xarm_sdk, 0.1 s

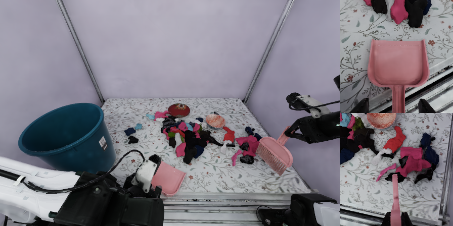R 179 -372 269, 49 12 -86, 22 -98 -1, 8. L 72 77 124, 59 -29 -75, -46 -89 -2, 54. Camera -92 8 579, 77 2 -64, 2 -100 -1
right.set_servo_cartesian([179.1, -372.1, 269.0, -179.2, -30.6, 12.2])
right.set_gripper_position(68)
left.set_servo_cartesian([71.9, 77.2, 123.8, -178.8, -41.5, -28.1])
left.set_gripper_position(479)

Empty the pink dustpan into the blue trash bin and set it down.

right.set_servo_cartesian([173.6, -375.7, 270.9, -179.7, -29.1, 11.6])
right.set_gripper_position(0)
left.set_servo_cartesian([71.9, 77.3, 123.8, -178.8, -41.4, -28.0])
left.set_gripper_position(484)
